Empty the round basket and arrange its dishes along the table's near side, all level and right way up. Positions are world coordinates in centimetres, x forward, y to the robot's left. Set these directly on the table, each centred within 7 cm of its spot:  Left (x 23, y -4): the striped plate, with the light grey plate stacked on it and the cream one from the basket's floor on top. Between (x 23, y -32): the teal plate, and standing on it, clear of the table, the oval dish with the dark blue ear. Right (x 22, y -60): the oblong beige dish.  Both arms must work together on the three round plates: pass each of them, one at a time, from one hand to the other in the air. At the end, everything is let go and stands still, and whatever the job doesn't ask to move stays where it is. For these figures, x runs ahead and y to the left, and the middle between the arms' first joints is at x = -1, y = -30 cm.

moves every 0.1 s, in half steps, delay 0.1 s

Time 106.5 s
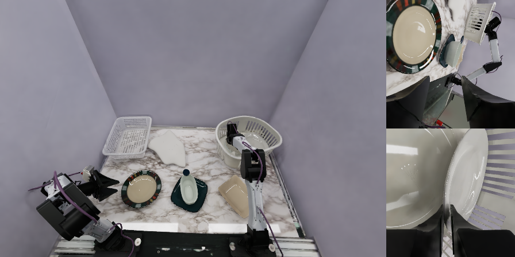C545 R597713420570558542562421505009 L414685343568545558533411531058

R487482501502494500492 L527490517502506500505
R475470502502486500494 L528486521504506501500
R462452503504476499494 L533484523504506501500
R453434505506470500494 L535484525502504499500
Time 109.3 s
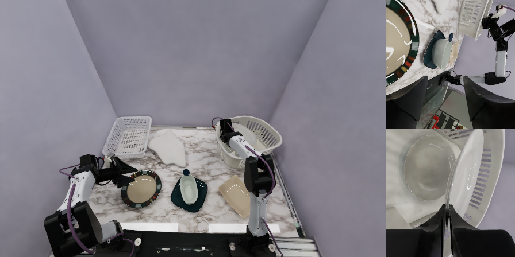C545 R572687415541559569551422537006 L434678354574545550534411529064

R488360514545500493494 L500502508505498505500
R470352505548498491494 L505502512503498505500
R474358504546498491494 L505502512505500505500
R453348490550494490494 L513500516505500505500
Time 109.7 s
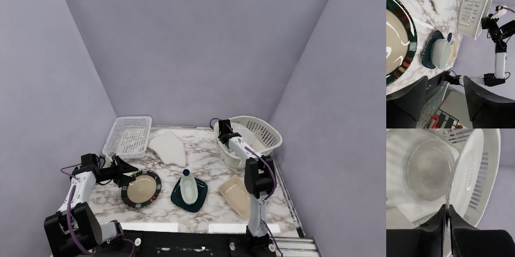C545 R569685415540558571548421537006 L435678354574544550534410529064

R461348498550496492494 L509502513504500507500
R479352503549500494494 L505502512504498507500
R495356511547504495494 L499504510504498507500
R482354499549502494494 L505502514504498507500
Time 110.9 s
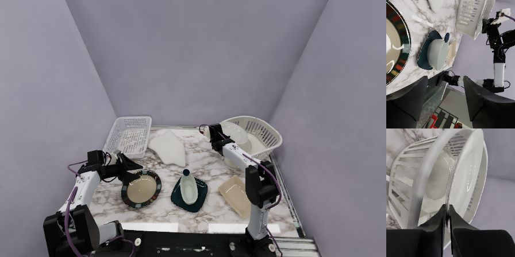C545 R554680407532551580537416539006 L441677357576544548534411529064

R433372473539486500494 L516494525507498506500
R429380463535486501494 L520494526509498506500
R445384472535490501494 L514494524509498506500
R443388471532488502494 L514492526509498506500
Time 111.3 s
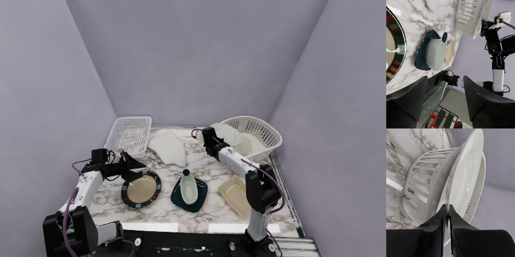C545 R543678402524550583531415542006 L445676358577544547534411529064

R445398465529488501494 L516492527509496506500
R439406458525484500494 L519492530509498504500
R449406466527488501494 L515492529509498504500
R445410465524486502494 L513490530509496504500
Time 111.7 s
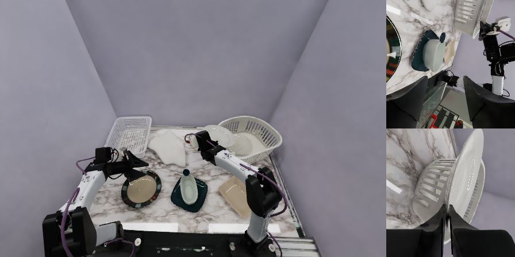C545 R533678396517551584526415546006 L448676360577544546535411528064

R443414465524484502494 L514492533509496504500
R435422457522480502494 L520490536509498504500
R445424463522484503494 L514492533509498504500
R439432462522482503494 L514490534509496504500
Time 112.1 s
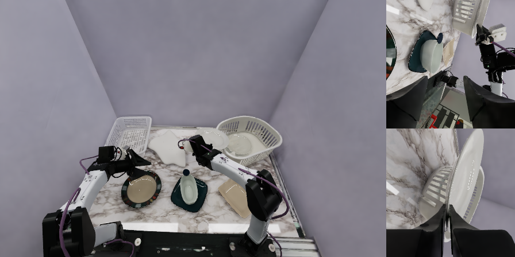C545 R524678390510552585519415550006 L451675361578544545535410528064

R437436463520480503494 L515486539511496505500
R428440459520478503494 L521482540511498505500
R438428470523482506494 L517482537511498505500
R434428469525480508494 L515480539514496503500
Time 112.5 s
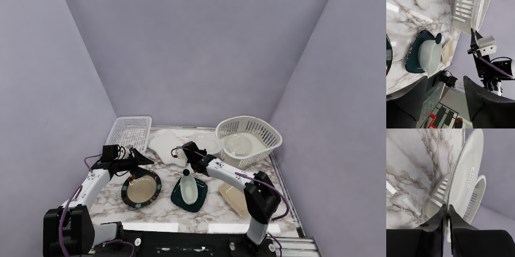C545 R515681383503555583510417555006 L454675362578544543535411528064

R434432469527478509494 L513480538514496503500
R424438464527476509494 L516480541514496503500
R434426475530480512494 L515482539514498503500
R425420479533478515494 L515480537514498503500
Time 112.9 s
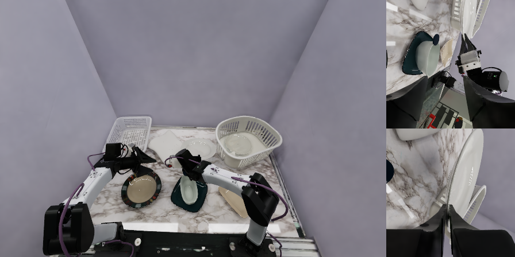C545 R508686376496558582499418558006 L457675364579544543535411528064

R426420483537480518494 L512480536514496503500
R428424482537480518494 L513478536514496503500
R430424482535482517494 L512480536514496503500
R446416495534488519494 L508482533514496503500
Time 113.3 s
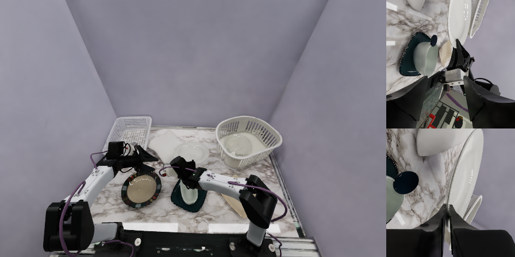C545 R499688370487556582491417555006 L459674366579544542535411528064

R452414500534492521494 L506482533514496503500
R458418504534494521494 L507482531514496503500
R459422500532494520494 L509482531514496501500
R459424500530494520494 L509482531514496501500
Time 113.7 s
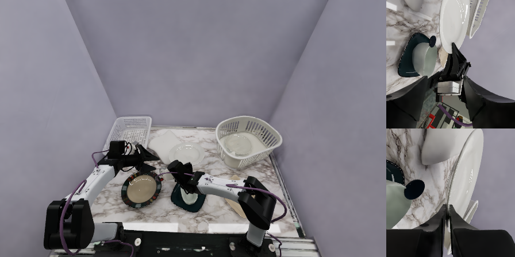C545 R495688368482553583488415552006 L460674366579544542535411528064

R461424500530494520494 L507482531514496501500
R462424503530496520494 L507484531514496503500
R468426504528498519494 L505484530514496503500
R471424507528500519494 L509482531514498503500
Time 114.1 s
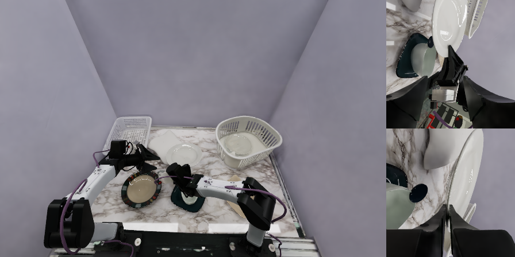C545 R492689366478552583486414550006 L461674367580544542535410527064

R475424510526502519494 L510480534514498503500
R479426511526502519494 L511480532514498503500
R481426512526502519494 L507482529514496503500
R481426512526502519494 L502484525514496503500
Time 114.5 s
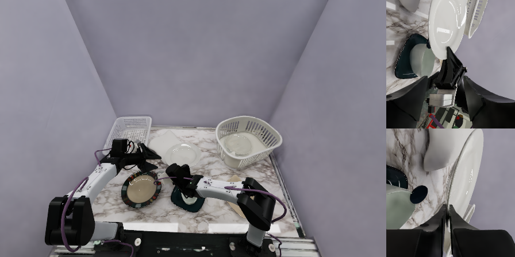C545 R491688366477551583486414549006 L462673368580544541535410527064

R481428512524504519494 L502484525514496501500
R487436511520504519494 L502484525514496501500
R491444510516504518494 L502484525514496501500
R493452511513504516494 L500486523514496503500
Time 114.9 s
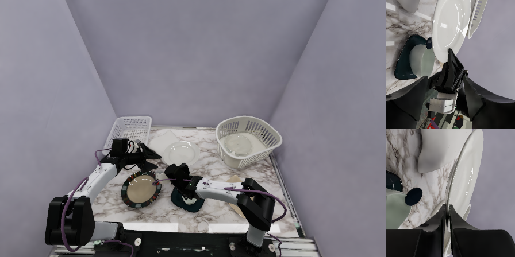C545 R489685366476545586487411543006 L462673369580543542535410526064

R496460507509502513494 L500488516510496502500
R495474505506500510494 L499492510506498501500
R495488503500498506494 L499498504
R496498501
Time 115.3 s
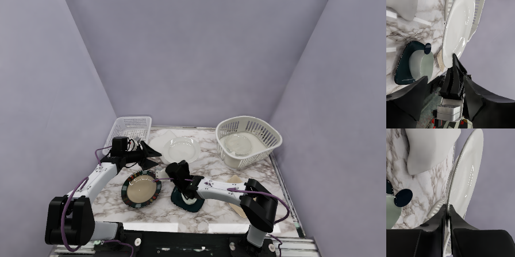C545 R489679367475539589493408538006 L462671371579542545536409522064

R496506499
R496506499
R496506499
R496506499
R496506499
R498504500
R498504500
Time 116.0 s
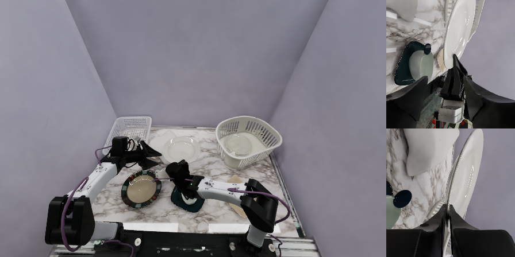C545 R489679367474539589493408539006 L462671371579542545536409522064

hold
hold
hold
R499496504
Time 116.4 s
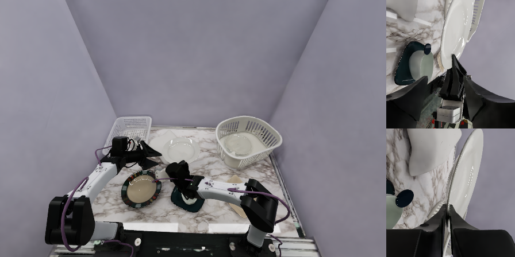C545 R489680367474540588492409540006 L462671371579542545536409522064

R499496504
hold
hold
hold
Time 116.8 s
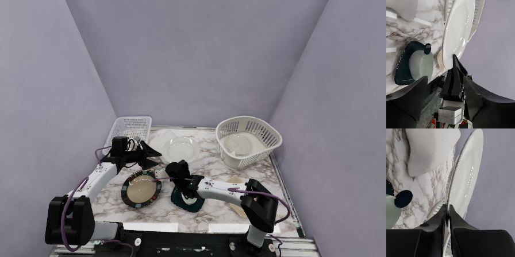C545 R488679367474540588493408539006 L462671371579542545536409522064

hold
L514506503
L527512509
L538518514
L538520520
L531522524504494501500
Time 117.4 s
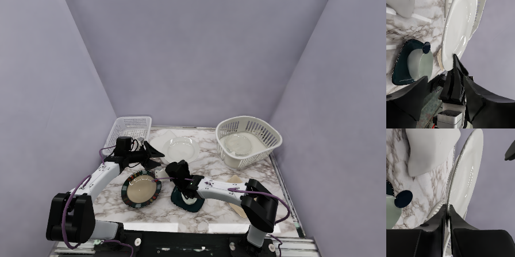C545 R488679367474540588493408539006 L467673371580542542536410522064

L526524527504492501500
L515522522502492500500
L514524520502492500500
L512522517502492500500
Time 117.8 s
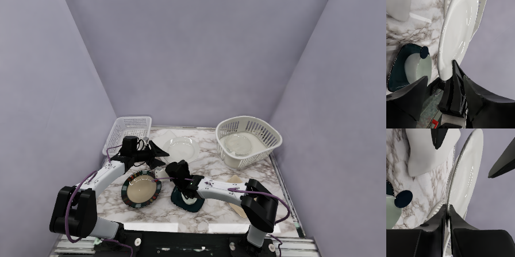C545 R488679367474540588493408539006 L472675374580542542537409521064

L513524516502494500500
L509520513
L507520512
L507518512
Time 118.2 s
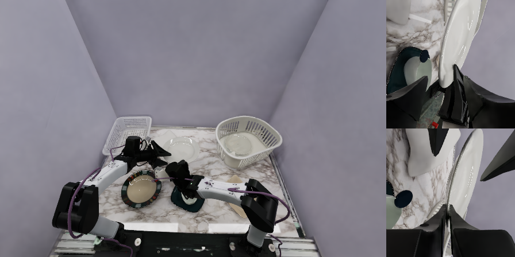C545 R488679367474540588493408539006 L474676376580542543536409521064

L509520513
L512520511
L508518510
L504512509
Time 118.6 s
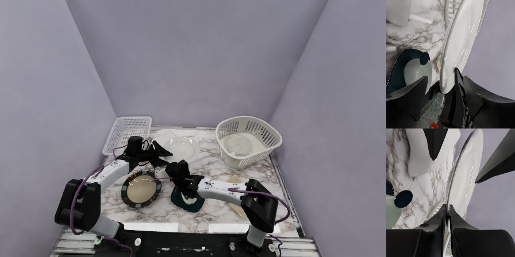C545 R488679367474540588493408539006 L476678377580542543537409522064

L499510506
L497510505
L497510503
L497510503
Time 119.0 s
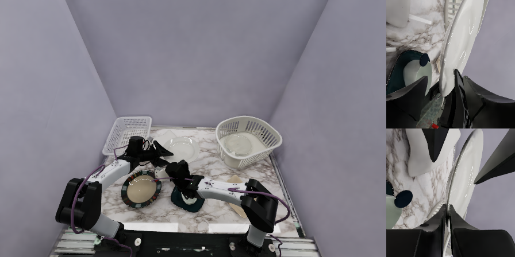C545 R488679367474540588493408539006 L476678377580542544536409521064

L497510503
L500506502
hold
hold
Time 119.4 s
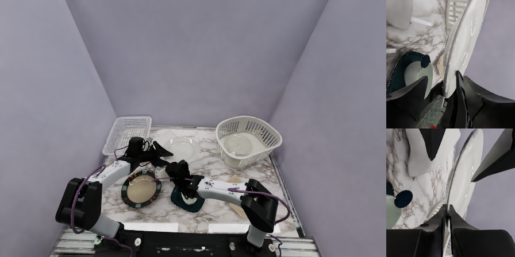C545 R488679367474540588493408539006 L476680378579542545536409522064

hold
L500500498498500500460
L500500498498500500460
L500500498498500500460
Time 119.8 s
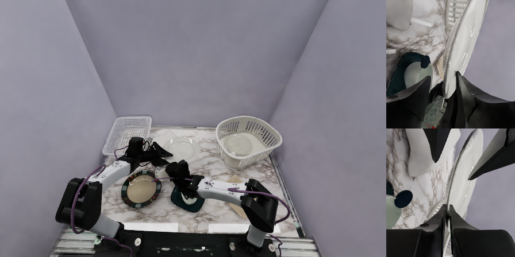C545 R488679367474540588493408539006 L476680378579542546536409522039

L500500498500500500474
L499500498500500500479
L499502498500500500494
L499502498501502502495
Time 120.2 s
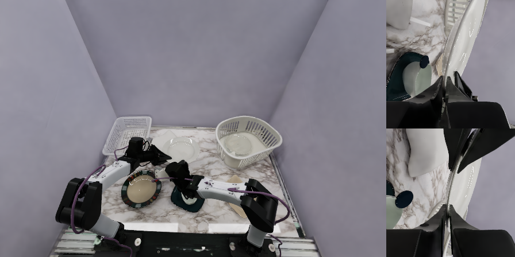C545 R488679367474540588494408540006 L476679378579542546535409523006

L499502498501502502495
L499502498501502502495
hold
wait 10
R502498500502500499539
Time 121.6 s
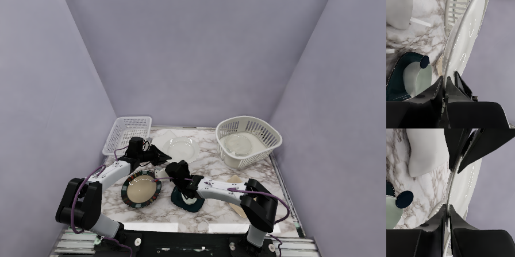C545 R488680367474540588494409540006 L476679378578542546535409523006

R502498500502500499539
R502500499500502498533
R507510496497502495500 L505486505502500492495
R507510496 L504484507502498492495
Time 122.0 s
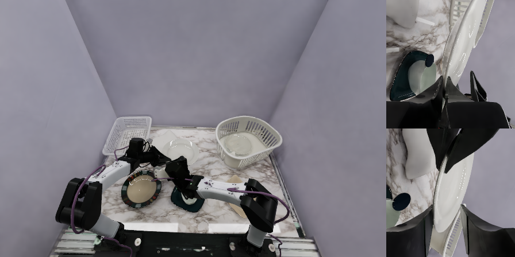C545 R487678368473538589495407538045 L475682377577545544539411523006

R509510498497502495500 L504484507502498492495
R509510496 L507484506502500492495
R513502481 L505484505502500492495
R516496463 L505484505504500493495
R525482440494502499500 L505486505503500495495
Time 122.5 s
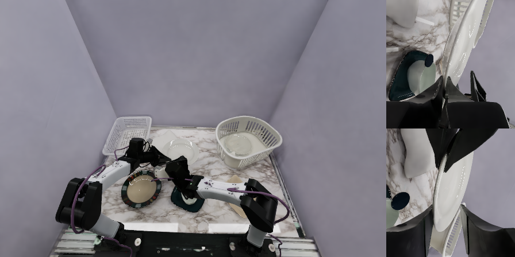C545 R488678368474537589495407537045 L476682377578545544538411524006

R531472419493500502500 L503488505503500495495
R525478424493498504500 L500492508
R525476440489504518500 L473500491507494498495
R527478459484512529500 L449510473509492496495
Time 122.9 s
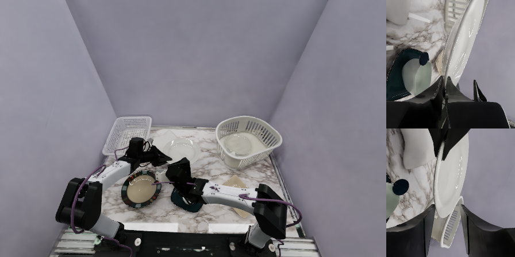C545 R492671360476535590496407535045 L477680376580541543535409523006

R520494470483510525500 L450510471507492496495
R517498475480508524500 L442484467512494495495
R513502483478506523500 L446456468521500491495
R516498485477508525500 L438452453523502491495
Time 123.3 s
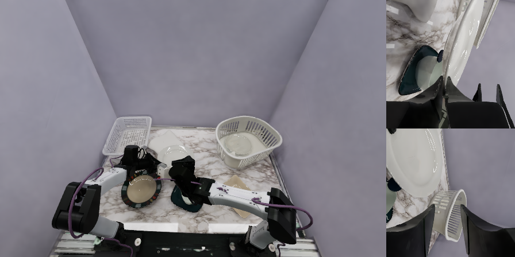C545 R496663358479532592512407535045 L468689372576545546534411530006

R516502487478506521500 L449458456519506490495
R520496493478506521500 L453470449512508493495
R527494501476506521500 L453482443505510495495
R532488506473506524500 L442494429500510498495
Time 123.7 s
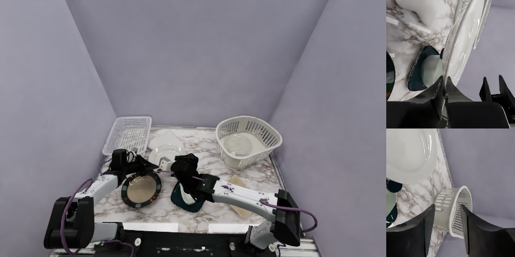C545 R498657358481532593525410536045 L457686368574541553533409525006

R522496502474502520500 L454492437499510498495
R524496504474500522500 L455496435496510499495
R525498508470498521500 L458502428492512498495
R531494518467500523500 L448506421490512499495
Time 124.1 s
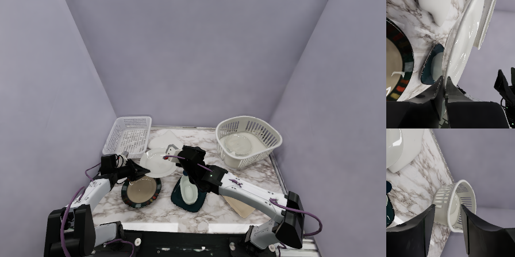C545 R505649363485533593538415536045 L446688363570545555536410526006

R524500512470498519500 L462500431490512498495
R523508514468496519500 L466498430491512496495
R525520517467494516500 L468492432493514494495
R531516524465496518500 L453494432493510494495
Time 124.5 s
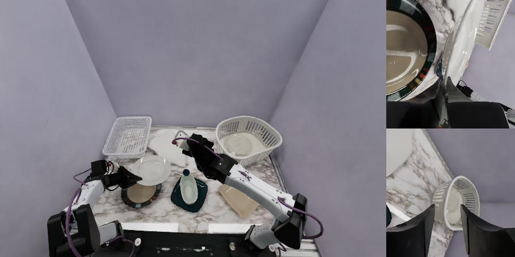C545 R513641369488535593550421536045 L436694355566553554542415532006

R520522519467494516500 L467488444494510490495
R517534523465494516500 L477498445493510486495
R515552529461494517500 L482508442494508484495
R523554539458494518500 L472516441492502482495
